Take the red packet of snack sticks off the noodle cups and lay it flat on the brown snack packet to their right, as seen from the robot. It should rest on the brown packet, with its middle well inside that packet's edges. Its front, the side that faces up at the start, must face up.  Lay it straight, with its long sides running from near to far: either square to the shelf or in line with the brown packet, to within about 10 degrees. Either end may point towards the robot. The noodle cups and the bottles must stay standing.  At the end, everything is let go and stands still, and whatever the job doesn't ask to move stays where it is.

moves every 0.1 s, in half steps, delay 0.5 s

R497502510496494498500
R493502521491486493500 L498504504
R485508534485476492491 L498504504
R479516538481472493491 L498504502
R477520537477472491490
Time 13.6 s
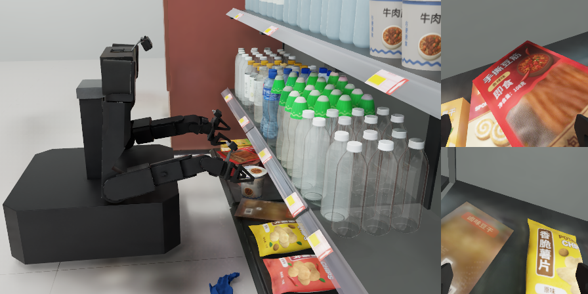C520 R527672638592538510522470407099e411666604 L512670753593536511500530405099e392666759

R476520541479470491500
R474524545479468493493
R477524539477470493500
R477524539479470493493
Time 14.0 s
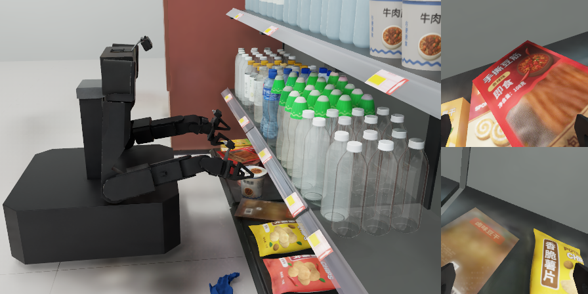C520 R526671642593533517529464411092e411665602 L512670753593536512500530405099e392666759

R476522541479470491495
R478520542479470491492
R481520540481472491495
R493510525487482494500
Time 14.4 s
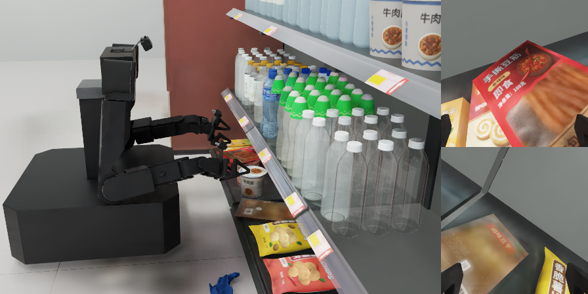C520 R522672651591529531542449425082e412662596 L512670753593536512500530405099e392666759

R495508520488484496496
R493508519487482494500
R493508519487482494500
R496510516489486494500
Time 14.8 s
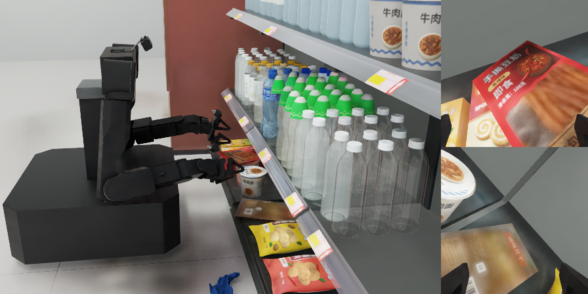C520 R517675659585528545551437441071e414660591 L513670753593536511500530405099e392666759

R496508514491488495495
R496508512492490497495
R497508510490490497500
R496508512490488497500
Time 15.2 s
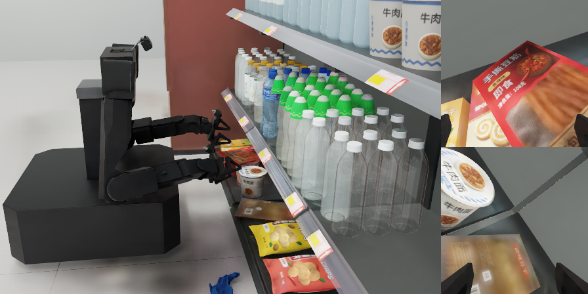C520 R515676664581528552554431452066e417659589 L513670753593536511500530405099e392666759

R497506510492490497500
R502506502494494499500
R502506498
R504504497
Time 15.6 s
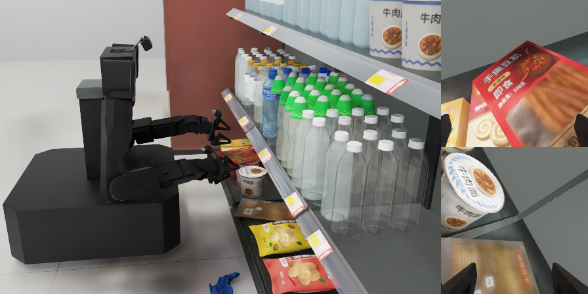C520 R514677667578528556555427459060e419658588 L513670753593536511500530405099e392666759

R502504498
R502504498
R502504498
hold
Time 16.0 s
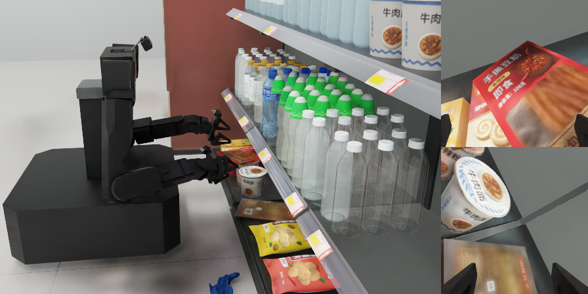C520 R513677669576528559556425464060e421658588 L513670753593536511500530405099e392666759

hold
hold
hold
R499500504e502500500
R502500516501498496500e514500504
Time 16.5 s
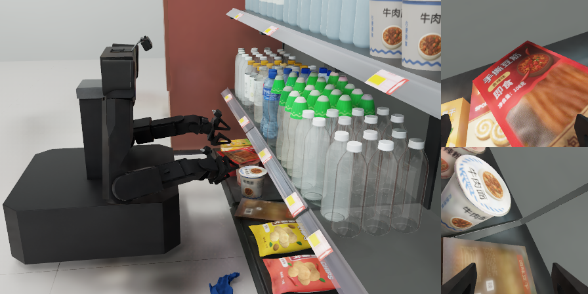C520 R513678669575529559556425465060e421658587 L513670753593536511500530405099e392666759

R504500535501494492500e527500508
R505504553499488490500e543500512
R503506567499484490500e557498513
R500508577500482486500e566496517
R495510584498480484500e574492522
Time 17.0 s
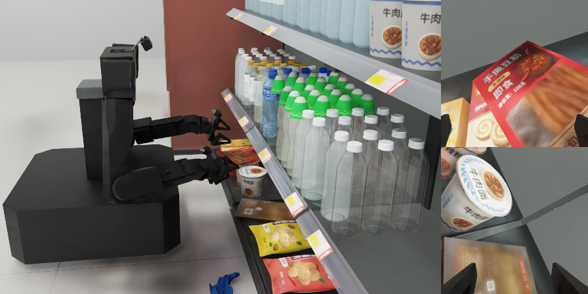C520 R513678670575529559556425465060e423657587 L513670753593536511500530405099e392666759

R489516585494478483500e580488524
R483516585495474479500e583482527
R480518578493472475500e587478529
R477526570489472474500e585472529
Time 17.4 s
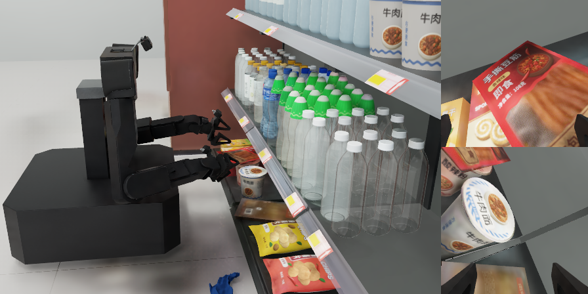C520 R514677680572522566552421469060e431657589 L513670753593536511500530405099e392666759

R474530559487472474500e583468531
R472530547487470472500e579466530
R473530535487470472500e573464530
R475532521487472472500e567462529
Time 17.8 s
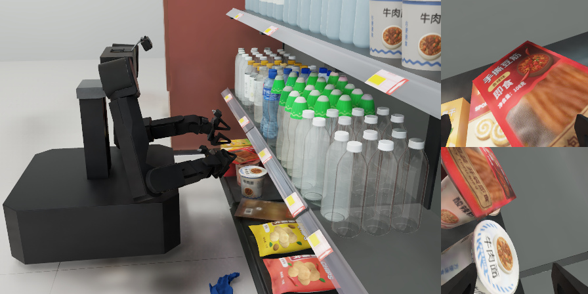C520 R512678697563512576543413478060e447654593 L513670753593536511500530405099e392666759

R478530511487472474500e559462528
R481528504487474476500e551464525
R488524496489478478500e542470522
R491520495490480483500e534474519
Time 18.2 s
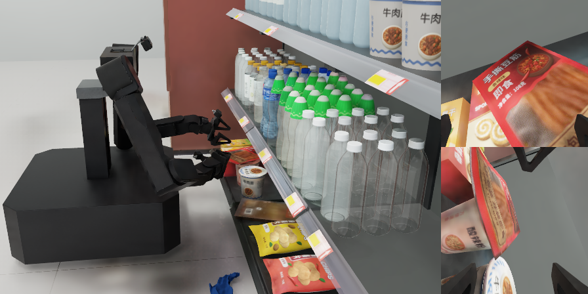C520 R507681707549506587528404491060e463647599 L513670753593536511500530405099e392666759

R493516495494486487500e524482515
R494508499497492492500e513490512
R496504503e505498507
R495500505
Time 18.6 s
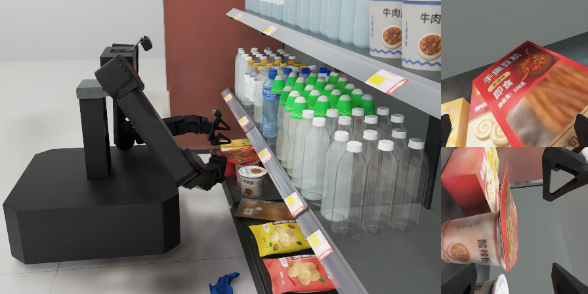C520 R503686708532505595508400503060e475639603 L513670753593536511500530405099e392666759

R497496508
R497496508
R497498506
R498498504
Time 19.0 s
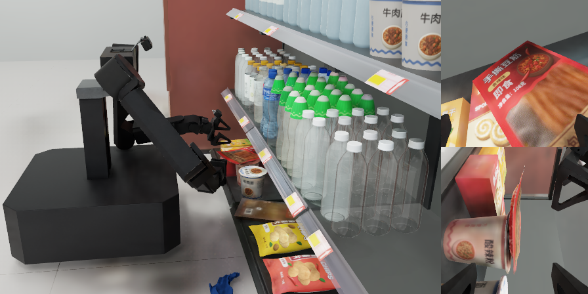C520 R503688706526507596502400507060e479636605 L513670753593536511500530405099e392666759

R498498504
R498500504
R498500504
R499500504
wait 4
R509502507502506500494
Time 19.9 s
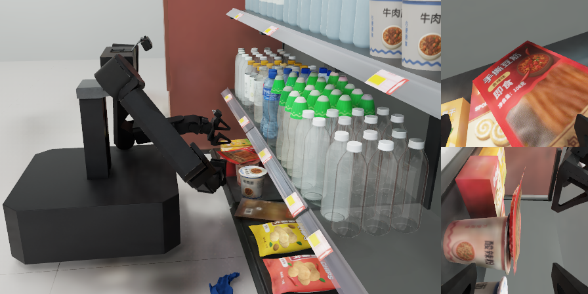C520 R503688707526507596502400507060e479636605 L513670753593536511500530405099e392666759

R518504514504514501494
R529506526506522499491
R532508532508528499495
R534512537506528499491
R534510537506524499494
R537508541504514501500
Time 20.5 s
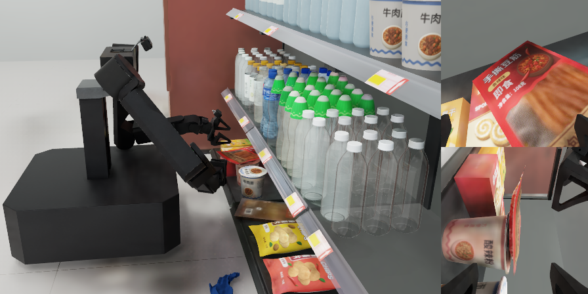C520 R504688708528506596501400506056e479637607 L513670753593536511500530405099e392666759

R537508539502506502500
R533506528
R529502522
R530500518
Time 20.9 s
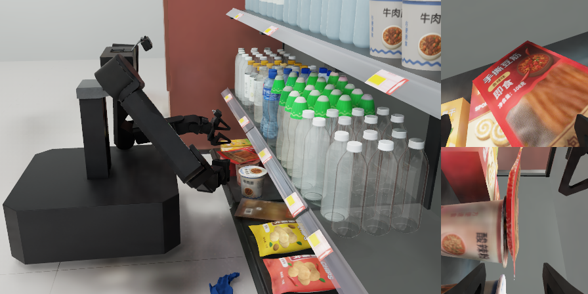C520 R510689714544501590500400502044e478641615 L513670753593536511500530405099e392666759

R528494516
R521492509500504498460
R514494500500504500460
R509496495500502500473
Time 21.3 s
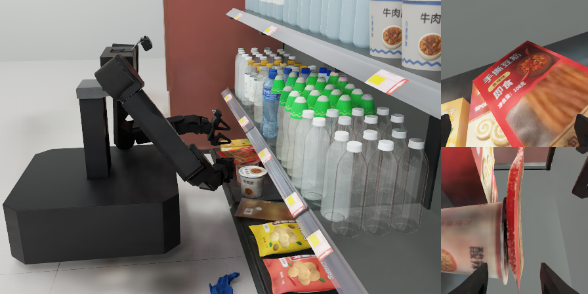C520 R515691722547500588501400500042e477643624 L513670753593536511500530405099e392666759

R508494497502502500489
R509496495502502500490
R509496495502502500490
R507478493
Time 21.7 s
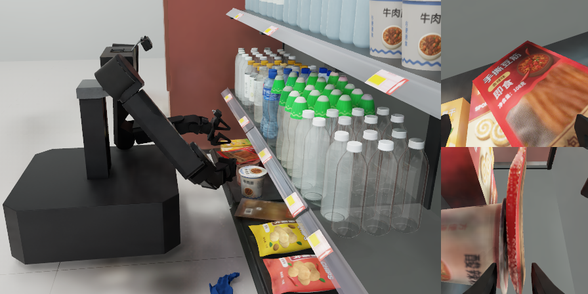C520 R517691725547501588500400501020e478643628 L513670753593536511500530405099e392666759

R501460492
R497458496
R496474498
R492490503
R489494505
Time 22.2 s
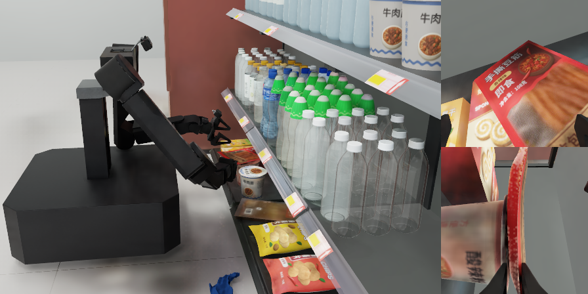C520 R518691725548501588501400501011e478643627 L513670753593536511500530405099e392666759

R489494505
R489494505
R492496503
R494498501
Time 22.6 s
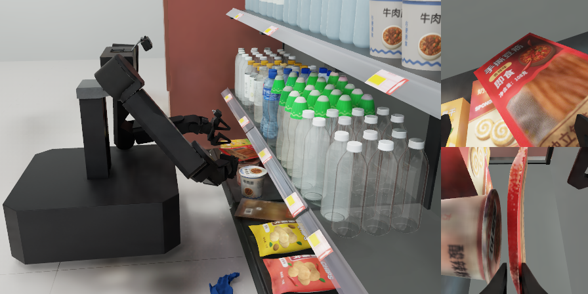C520 R519687724549501587501400501011e480641624 L513670753593536511500530405099e392666759

hold
hold
hold
hold
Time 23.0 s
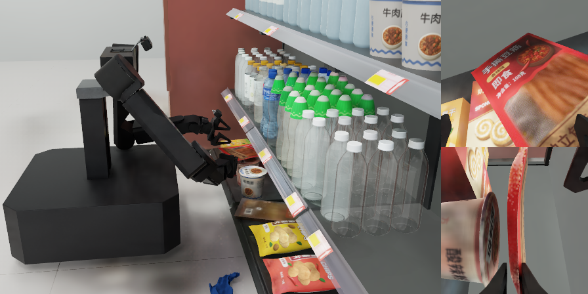C520 R518686724548501587501400500011e480641624 L513670753593536511500530405099e392666759

hold
hold
hold
R499498478500504500490
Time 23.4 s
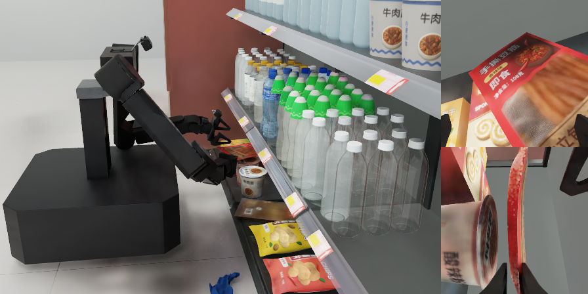C520 R518686725548500588501400500011e480641624 L513670753593536511500530405099e392666759

R500498456498506500490
R499498431498508502490
R498500421498510504490
R490498434499508504490
R488498440502506502490
R488496438502506502490
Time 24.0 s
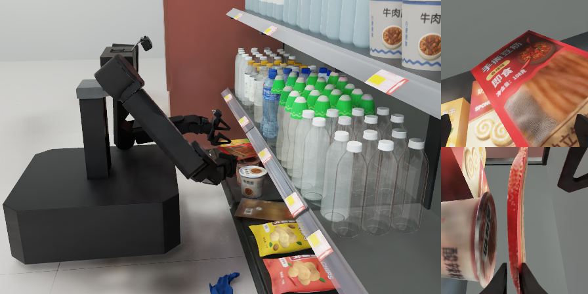C520 R518685722549500587500400500011e480641622 L513670753593536511500530405099e392666759

R493498427500508502490
R497500447498506502490
R497502449500508502490
R495498445502508502490
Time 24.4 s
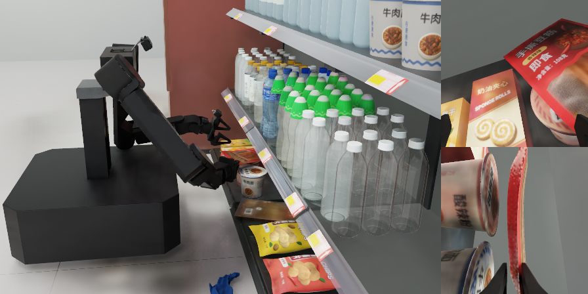C520 R519684708556501583501400501011e478639609 L513670753593536511500530405099e392666759

R492500434501508504490
R501504444498508502490
R505502442498510502490
R504496440502512502490
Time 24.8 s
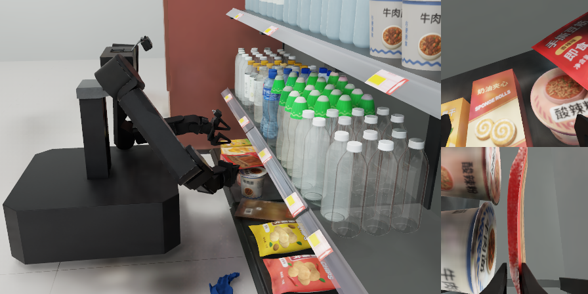C520 R519684694560502580502400502011e476636599 L513670753593536511500530405099e392666759

R501494432501512504490
R507502442499510504490
R511500443500512502490
R510496439502512500490
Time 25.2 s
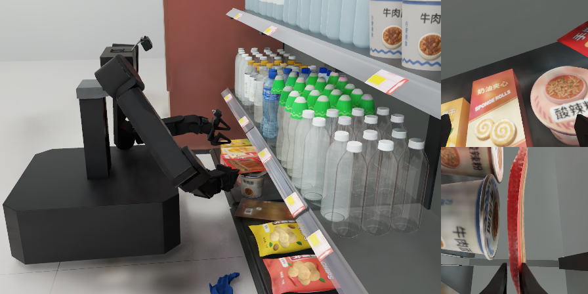C520 R519685683564504577503400503011e473634591 L513670753593536511500530405099e392666759

R507498428502512502490
R510502437498512502490
R510504441498512502490
R508504441502512502490
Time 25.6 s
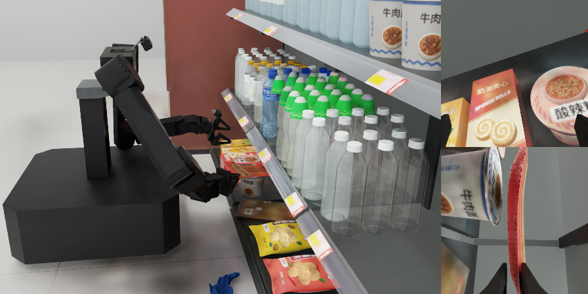C520 R519684672568505573504400503011e470631584 L513670753593536511500530405099e392666759

R507508428502514502490
R508510441498512502490
R510534453496510501490
R513556461498508500490
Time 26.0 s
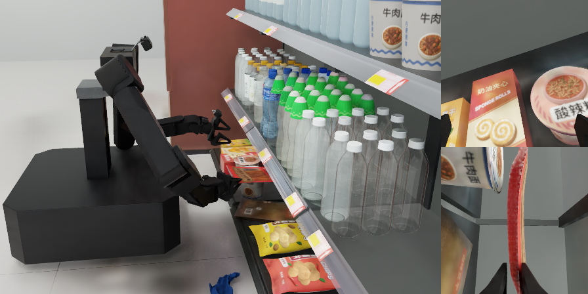C520 R520684660573506568505400503011e467629578 L513670753593536511500530405099e392666759

R512578455496508501490
R508582473496506503490
R510570485498506502490
R513556496498506500490
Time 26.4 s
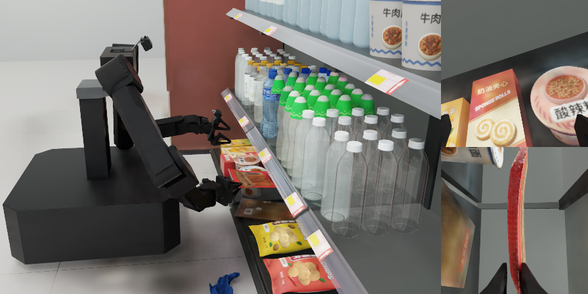C520 R520685650577505564506400501011e464628575 L513670753593536511500530405099e392666759

R510548497498506500490
R509536491
R509532489
R509528493
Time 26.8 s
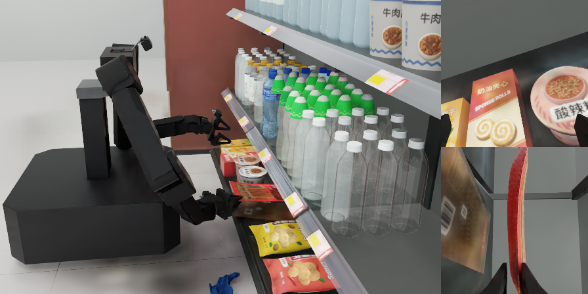C520 R520697644578506562507400501011e462634578 L513670753593536511500530405099e392666759

R508526497
R506522499
R506522497
R507522495
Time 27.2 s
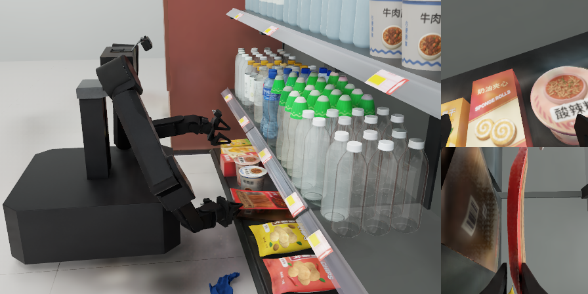C520 R520704644579506561507400501011e461640584 L513670753593536511500530405099e392666759

R505520495
R504514497
R507508495
R506506497
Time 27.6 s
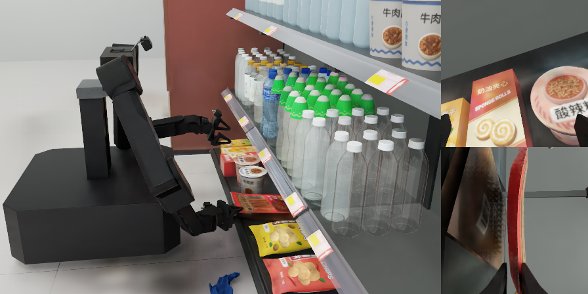C520 R521707644579507561507400502011e461642587 L513670753593536511500530405099e392666759

R506504499
R506504499
R506504499
R504504499
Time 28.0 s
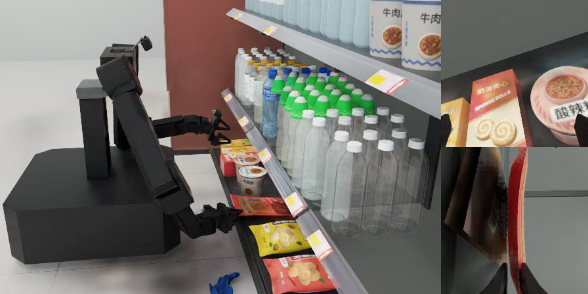C520 R521710644579507561507400502011e460644589 L513670753593536511500530405099e392666759

hold
hold
hold
hold
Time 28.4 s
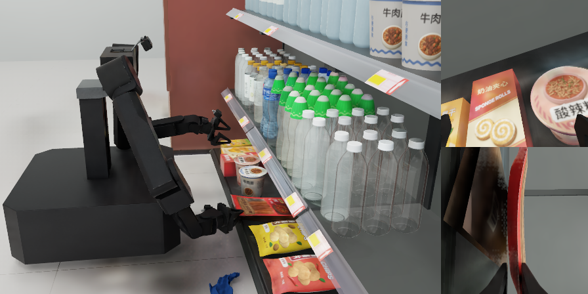C520 R521710644579507560507400502011e460644589 L513670753593536511500530405099e392666759

hold
R498502500500500500540
R498500500500500500540
R498502500498500500540
R498502502500500500527
R498500502500500500514
R498502502500500500506
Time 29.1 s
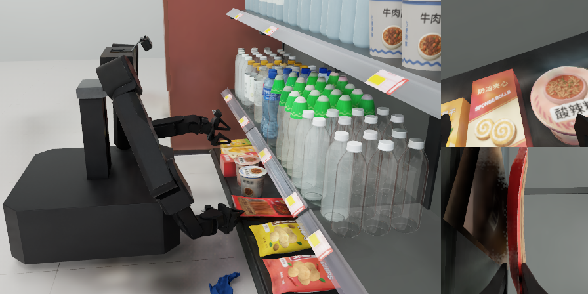C520 R522710644580506560507400502015e460645590 L513670753593536511500530405099e392666759

hold
hold
hold
R487500490
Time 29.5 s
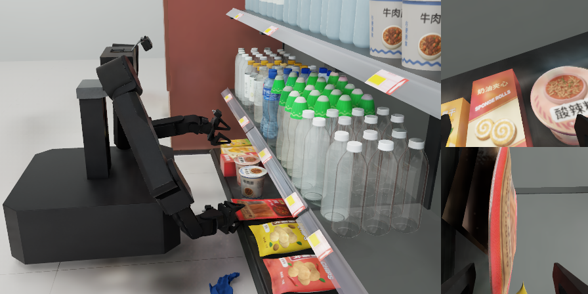C520 R522710643580506559507400501064e460645590 L513670753593536511500530405099e392666759

R474500481
R463502473
R464500469
R472496470
R478496483
R479496489
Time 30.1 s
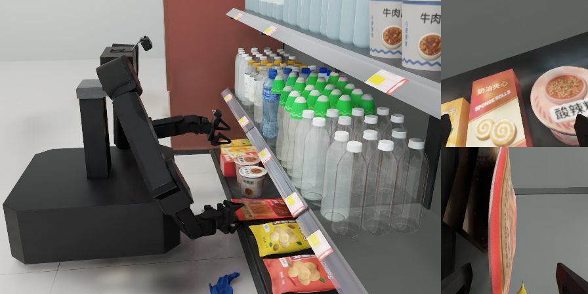C520 R520710644580506560506400501067e459645589 L513670753593536511500530405099e392666759

R481498491
R479498487
R480498485
R481498488
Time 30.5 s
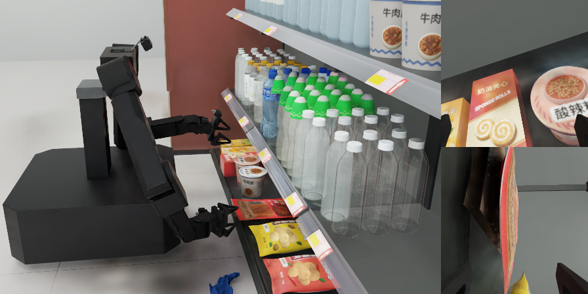C520 R515711639581506559506400501067e456645586 L513670753593536511500530405099e392666759

R481500489
R485498494
R489498494
R492498497
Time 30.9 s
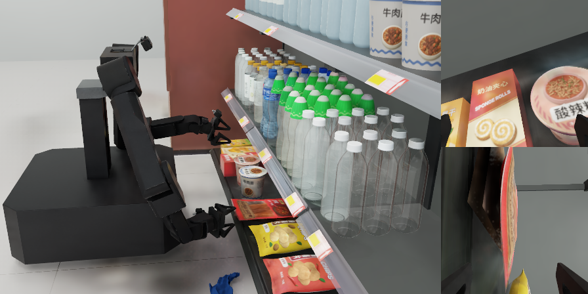C520 R513710637581505559506400501067e455644585 L513670753593536511500530405099e392666759

R492498497
R494498497
R494498497
R496498498
